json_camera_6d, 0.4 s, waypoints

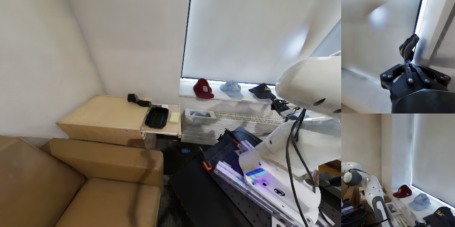R 911 -130 849, -1 -81 59, 5 59 81, 1. Camera 480, 5 -78 -63
{"arm": {"position": [0.911, -0.130, 0.849], "rotation": [0.998, -0.040, -0.039, 0.055, 0.589, 0.807], "gripper": 0.001}}

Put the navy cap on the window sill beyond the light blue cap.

{"arm": {"position": [0.907, -0.132, 0.849], "rotation": [0.998, -0.052, -0.031, 0.056, 0.590, 0.806], "gripper": 0.000}}
